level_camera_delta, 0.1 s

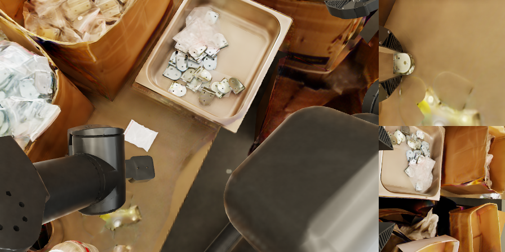R 270 675 505, -77 57 29, 35 0 94, 94. L -247 898 128, -36 93 -6, 17 0 -98, 32. Camera 915, 0 95 30, 100 0 0

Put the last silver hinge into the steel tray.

L500498501500500500489
